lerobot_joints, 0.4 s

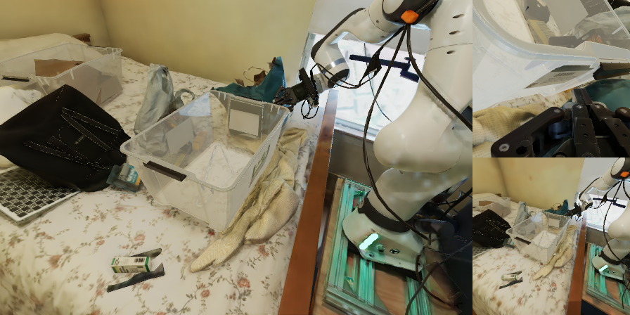R joints -62 27 4 -115 66 109 0, 477 -352 236, 71 55 -44, 69 -40 60, 1. Camera 225 560 679, 31 -72 -62, -89 -45 7
{"j1.pos": -62.0, "j2.pos": 27.2, "j3.pos": 4.5, "j4.pos": -115.4, "j5.pos": 66.2, "j6.pos": 108.9, "j7.pos": 0.1, "grip.pos": 2}

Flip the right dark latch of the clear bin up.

{"j1.pos": -61.9, "j2.pos": 28.1, "j3.pos": 4.3, "j4.pos": -114.8, "j5.pos": 66.7, "j6.pos": 108.9, "j7.pos": 0.0, "grip.pos": 2}
